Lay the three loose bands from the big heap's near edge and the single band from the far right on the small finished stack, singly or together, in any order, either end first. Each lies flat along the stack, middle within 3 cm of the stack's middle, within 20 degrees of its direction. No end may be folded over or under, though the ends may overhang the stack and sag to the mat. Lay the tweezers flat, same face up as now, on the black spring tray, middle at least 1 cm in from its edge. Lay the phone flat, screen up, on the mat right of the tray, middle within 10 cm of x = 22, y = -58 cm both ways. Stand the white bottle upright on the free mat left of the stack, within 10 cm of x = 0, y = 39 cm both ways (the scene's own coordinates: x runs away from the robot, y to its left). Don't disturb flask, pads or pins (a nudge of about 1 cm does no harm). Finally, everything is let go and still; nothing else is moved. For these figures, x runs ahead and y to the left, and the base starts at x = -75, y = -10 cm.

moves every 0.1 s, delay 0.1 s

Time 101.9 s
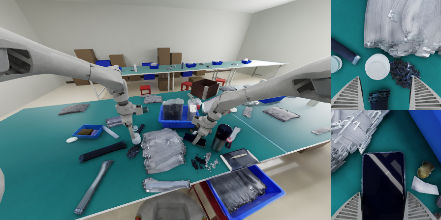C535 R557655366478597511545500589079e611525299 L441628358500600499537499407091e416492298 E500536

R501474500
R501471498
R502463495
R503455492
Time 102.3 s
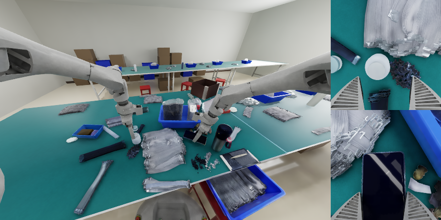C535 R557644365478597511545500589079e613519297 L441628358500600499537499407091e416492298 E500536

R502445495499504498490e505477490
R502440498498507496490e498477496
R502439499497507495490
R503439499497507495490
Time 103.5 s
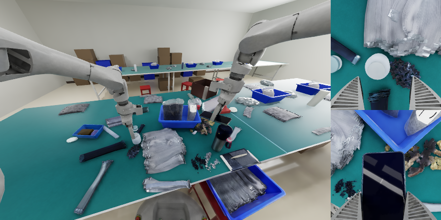C535 R584594362494600506575500567079e614496287 L441628358500600499537499407091e416492298 E500536

R560497496500514500490
R560497496500514500490e512497483
R559498496499514500490e509496486
R555495502501513500490
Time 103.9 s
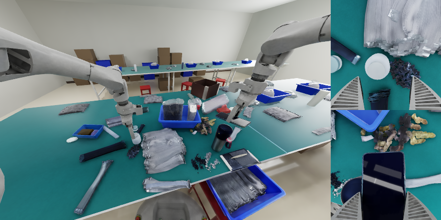C535 R609595359496600505586501550079e620498281 L441628358500600499537499407091e416492298 E500536

R556503501501513499490
R556511498500514500490
R553522497502520500490
R551530496503525499490
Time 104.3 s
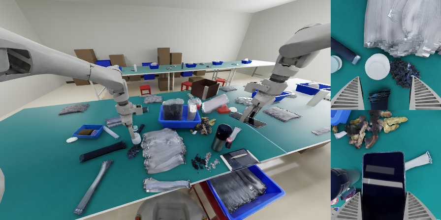C535 R631599360499600509595499531079e624503278 L441628358500600499537499407091e416492298 E500536

R546538492503528500490
R544544492503528500490
R542549490503527500490
R541550490503527500490
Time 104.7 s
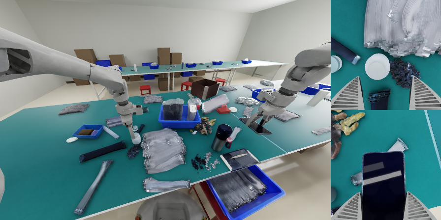C535 R649614358504599514600498492079e629515275 L441628358500600499537499407091e416492298 E500536

R540549494504527500490e507525492
R541548495504527499490e505524494
R541546497504525498490
R538546495503524499490
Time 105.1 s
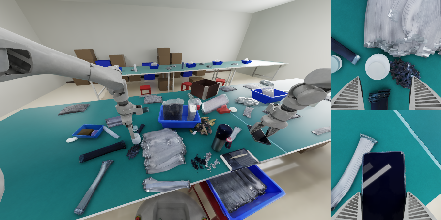C535 R664633357510598518590499456079e631526272 L441628358500600499537499407091e416492298 E500536

R530540495503521499490
R523535495502517498490
R513526497501510499490
R509521497500503500490
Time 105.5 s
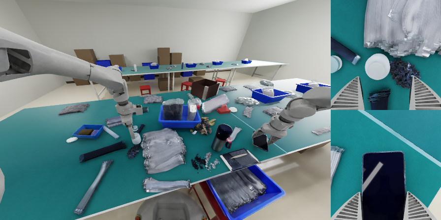C535 R674647355516597518577499436079e631533273 L441628358500600499537499407091e416492298 E500536

R504517501
R502517501
R501516501
R500515502
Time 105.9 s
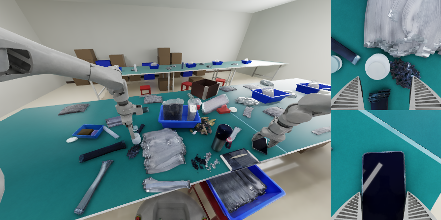C535 R675653354516597518577499436079e630536274 L441628358500600499537499407091e416492298 E500536

R499509503
R499503502
R499500503
R499500503
